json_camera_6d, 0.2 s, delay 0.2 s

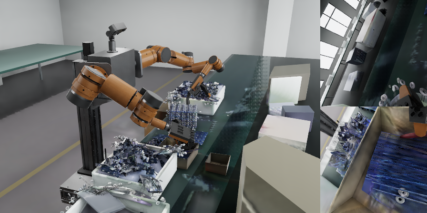R 132 242 1830, -21 73 65, -68 -58 44, 33, tips -94 -78 145, -93 -110 145, -68 -124 142, -38 -90 42, -19 -109 34. L 346 -59 2323, 73 69 -3, -59 60 -55, 151, tips -95 46 167, -184 208 114, -160 232 110, -37 90 43, -18 109 35. Camera 901, 0 -94 -34
{"right": {"position": [0.132, 0.242, 1.830], "rotation": [-0.702, 0.348, -0.621, -0.681, -0.584, 0.442], "gripper": 0.033, "thumb": [-0.094, -0.078, 0.145], "index": [-0.093, -0.110, 0.145], "middle": [-0.068, -0.124, 0.142], "ring": [-0.038, -0.090, 0.042], "little": [-0.019, -0.109, 0.034]}, "left": {"position": [0.346, -0.059, 2.323], "rotation": [0.359, -0.416, -0.835, -0.587, 0.595, -0.549], "gripper": 0.151, "thumb": [-0.095, 0.046, 0.167], "index": [-0.184, 0.208, 0.114], "middle": [-0.160, 0.232, 0.110], "ring": [-0.037, 0.090, 0.043], "little": [-0.018, 0.109, 0.035]}}

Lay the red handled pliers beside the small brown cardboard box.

{"right": {"position": [0.133, 0.244, 1.830], "rotation": [-0.701, 0.351, -0.621, -0.682, -0.584, 0.440], "gripper": 0.031, "thumb": [-0.094, -0.078, 0.145], "index": [-0.093, -0.109, 0.144], "middle": [-0.067, -0.124, 0.142], "ring": [-0.038, -0.090, 0.041], "little": [-0.019, -0.109, 0.034]}, "left": {"position": [0.346, -0.059, 2.323], "rotation": [0.359, -0.416, -0.835, -0.587, 0.595, -0.549], "gripper": 0.151, "thumb": [-0.094, 0.046, 0.167], "index": [-0.183, 0.207, 0.115], "middle": [-0.160, 0.232, 0.110], "ring": [-0.037, 0.090, 0.043], "little": [-0.019, 0.109, 0.035]}}
